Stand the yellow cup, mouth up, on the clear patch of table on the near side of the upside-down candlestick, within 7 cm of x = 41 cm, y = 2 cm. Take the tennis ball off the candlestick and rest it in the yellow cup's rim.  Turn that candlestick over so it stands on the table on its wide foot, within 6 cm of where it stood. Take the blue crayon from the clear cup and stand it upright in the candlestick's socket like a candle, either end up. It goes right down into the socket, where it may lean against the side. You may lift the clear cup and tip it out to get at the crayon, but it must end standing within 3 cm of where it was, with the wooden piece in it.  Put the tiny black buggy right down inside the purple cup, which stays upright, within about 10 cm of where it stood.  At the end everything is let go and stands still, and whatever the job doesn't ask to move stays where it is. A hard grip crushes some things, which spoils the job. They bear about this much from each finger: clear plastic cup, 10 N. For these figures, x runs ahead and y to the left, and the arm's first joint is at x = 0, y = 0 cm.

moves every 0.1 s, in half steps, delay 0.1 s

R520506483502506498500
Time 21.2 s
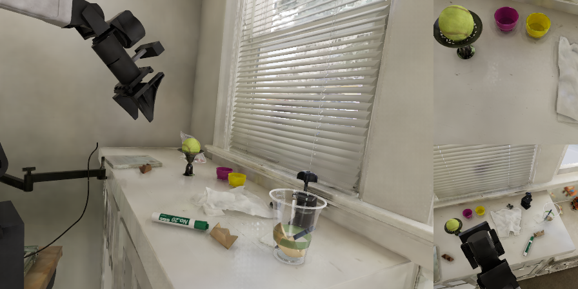C509 R454514425553570548568498427074

R539514463506514494500
R555522447508520490500
R560536437506520492500
R555546443504516494500
R557548447506514494500
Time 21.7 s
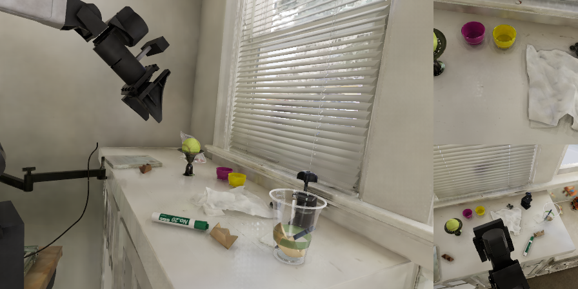C509 R465515415565563542556498417074

R557548449506514492500
R557544447508514492500
R541536465506508494500
R543536465506508492500
R547542463506510492500
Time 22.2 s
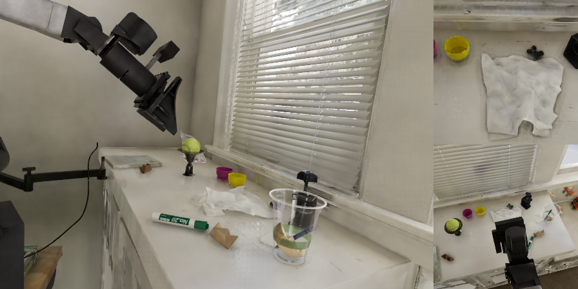C509 R476518405575556536545498411074

R555554449506514494500
R543552461502510498500
R545556463502510498500
R547556461504510498500
R555562447504516496500
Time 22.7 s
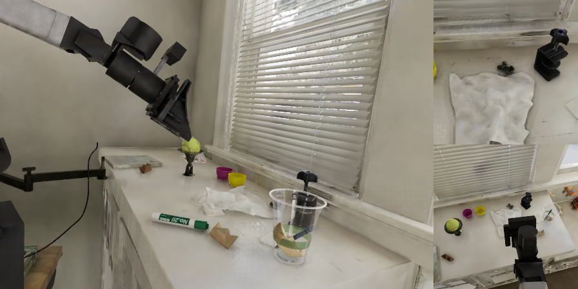C509 R487520395583548529534498406074

R543560457502512500500
R541560461504512498500
R547556457504512496500
R555562445504518494500
R539560457504514500500
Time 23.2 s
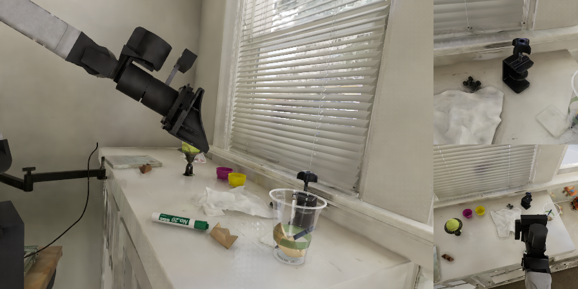C509 R498524384589541519522498402074

R537558459504514498500
R543556453506516496500
R554562439506522494500
R537564451506518500500
R537558455506518498500
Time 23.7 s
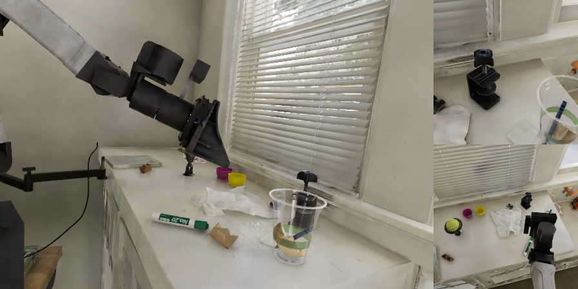C509 R508528376593536512514499401074

R537548455504518496500
R539548449504520496500
R535548449504520498500
R527534463504516496500
R527524469502514496500
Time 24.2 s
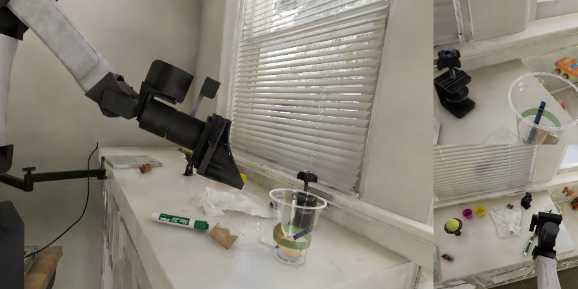C509 R515535369595532505505500400074

R525518473502512496500
R525520473502512498500
R521524473504512498500
R517528472504512500500
R515530474504512502500
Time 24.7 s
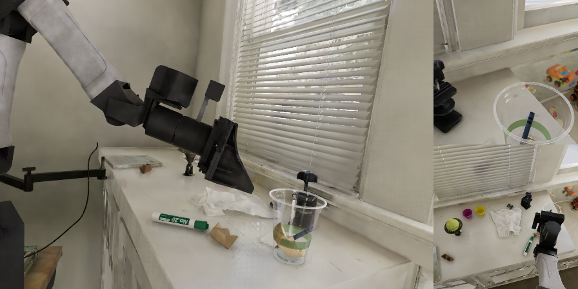C509 R519535366596527501501500400074

R515528474502512502500
R515526476502510502500
R510526480502508502500
R506526484502508504500
R502528486502506506500
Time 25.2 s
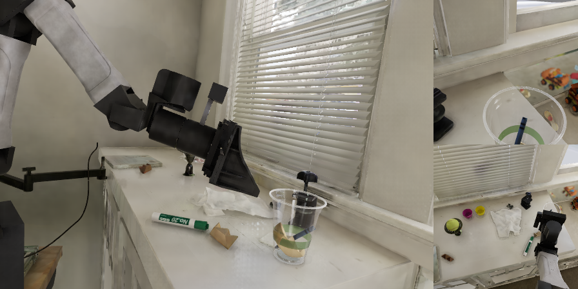C509 R521535364597526498498500400074

R502528488504506506500
R500530490504506506500
R500530490504506506500
R498528490502504506500
R498518492
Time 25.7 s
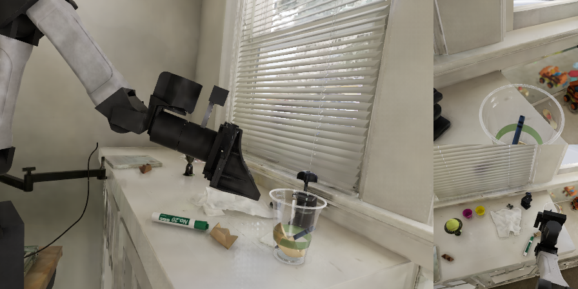C509 R522537363596527497496501400074

R498508496
R498504500
R498504502
R498504502
R498504502
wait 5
R498504502
R508512498500500498500
R518520496500500496500
R532536493500502492500
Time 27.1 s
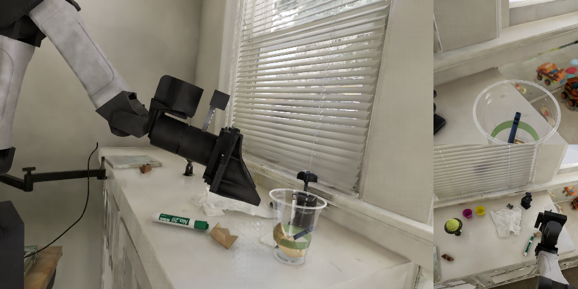C509 R523539362596527496495501400074

R542540491498502488500
R552532487498502482500
R558516485499502478500
R552486485499502476500
R550474487499502476500
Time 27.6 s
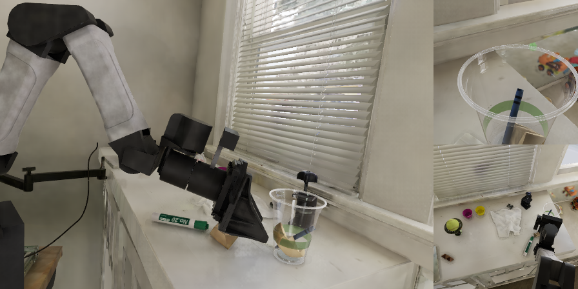C509 R529554361596526495495501400074

R546472489499502478500
R544482491498500482500
R536492491498500488500
R530494491500500492500
R530490493500500492500
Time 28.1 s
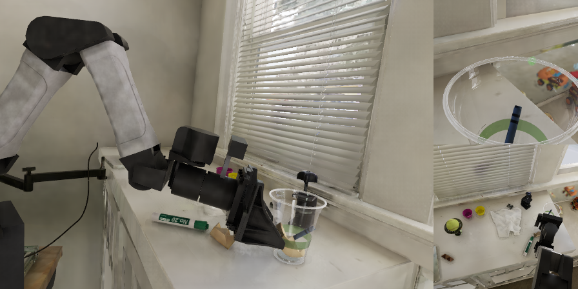C509 R534555360598519495494501400074

R528488495500500492500
R526490497500500494500
R526492497
R522492497
R518492496
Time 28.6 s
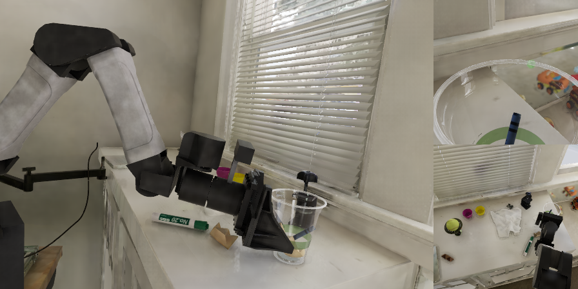C509 R538555359598517494494501400074

R512492498
R510492498
R510490498
R510490498
R508492498
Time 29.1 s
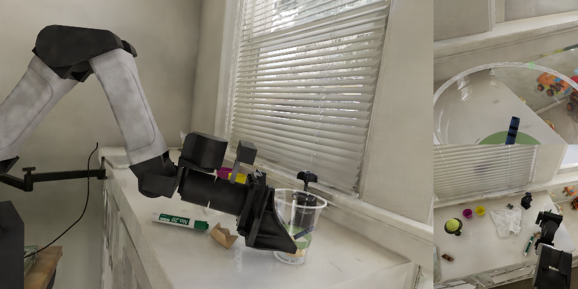C509 R539555359599516494494501400074

R504498498
hold
R498506500
R498504500
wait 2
R498502500500500500495
R498502500500500500495
hold
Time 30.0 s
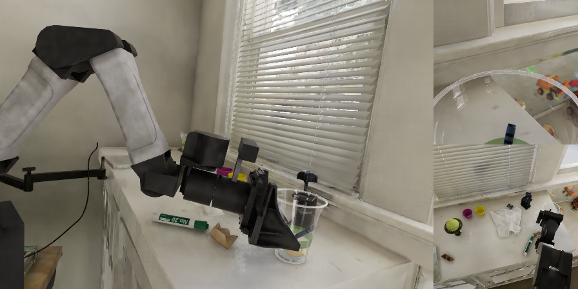C509 R540554359599516494494501400071

hold
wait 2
R498502500500500500495
R498502500500500500495
R498502500500500500495
R500502500498500500508
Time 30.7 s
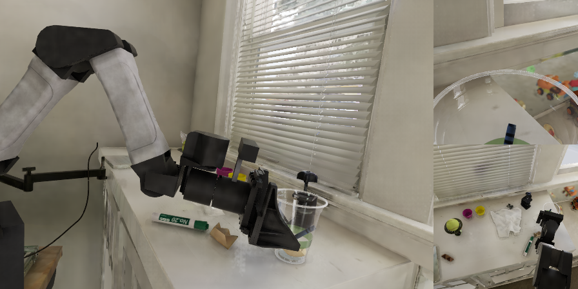C509 R540554359599516494494501400069

hold
hold
hold
hold
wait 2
R500482500500500496500
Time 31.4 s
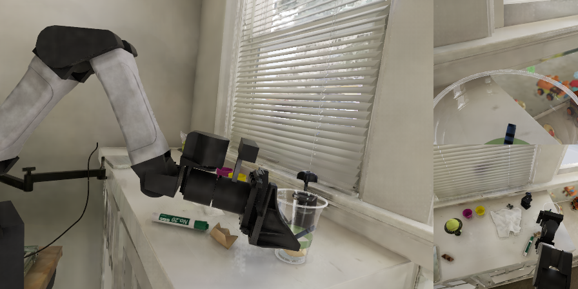C509 R540554359599515494494501400070

R500464500500500494500
R498436506496500490500
R496408512494498484500
R484394520486500488500
R469382525478504489500
R449400535468508499500
R433430544460510511500
R421462546455510523500
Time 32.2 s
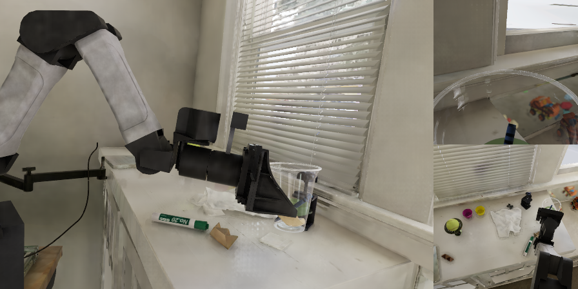C509 R537540362599509492492491401070

R413480538453514531500
R409488530451514535500
R405488526449514535500
R403490526449514535500
R401494526449512537500
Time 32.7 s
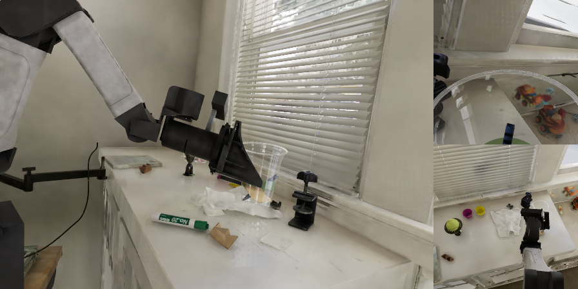C509 R521536374596521484493461408070

R399498525451510539500
R395500521451510541500
R391502519451508541500
R389504519451508543500
R414504506461506533500
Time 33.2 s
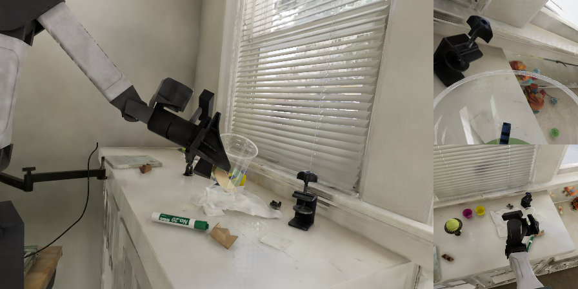C509 R506536383591535476503438422070

R416504504463506533500
R414498508461504533500
R428488504469504525500
R426480518471500525500
R425474522471498525500
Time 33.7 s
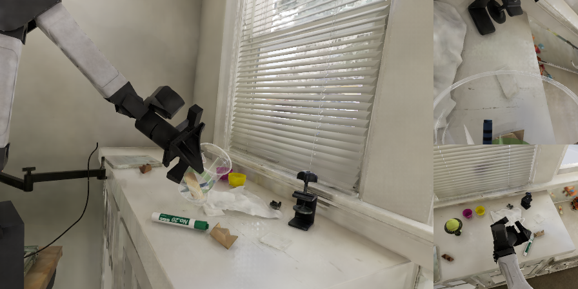C509 R494542387583547469518425436070

R440468516478500517500
R431474524478498519500
R423480522475498523500
R436480516480500519500
R431488522477498523500
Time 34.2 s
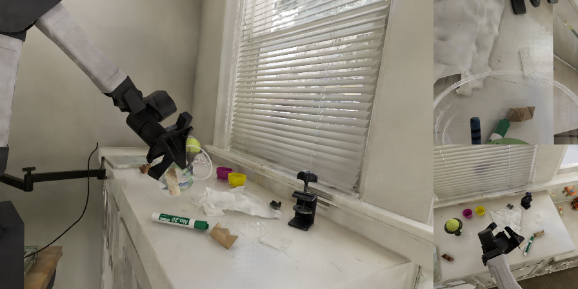C509 R481543394576555465535420451070

R425500520473498529500
R440500512477500525500
R442502513473498525500
R450498509467498525500
R464494513461500525500
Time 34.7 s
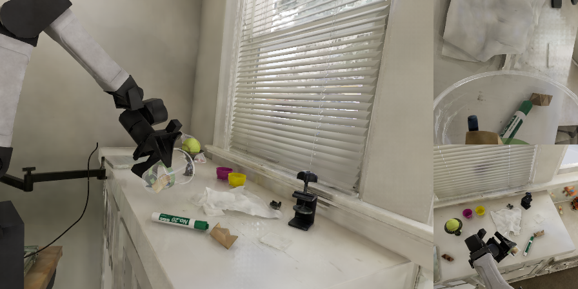C509 R472545398568561459549421463070

R474490513457500523500
R484480508457502521500
R490472500458502517500
R492466500460502515500
R492462502462500513500
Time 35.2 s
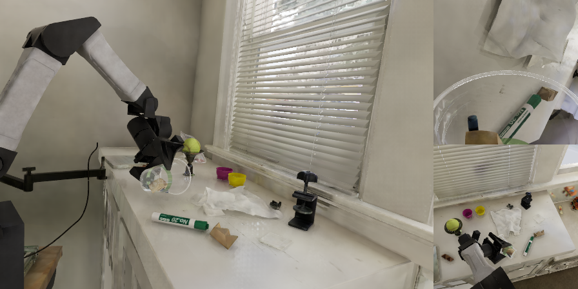C509 R471548403560560447560422480070

R490464500466500513500
R490464500470500511500
R490466498478500505500
R490468496486498502500
R488464490490498500500
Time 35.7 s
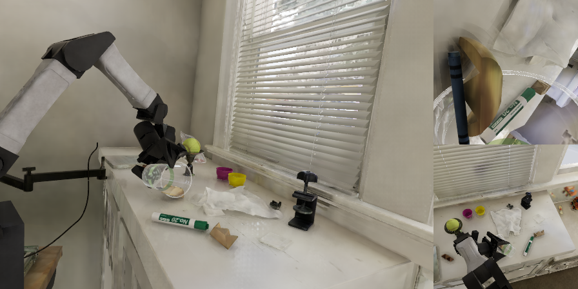C509 R471546403555555437566425491070

R488460486492498500500
R485456476490500500500
R481450468488500502500
R475448455484500502500
R471446449484498504500
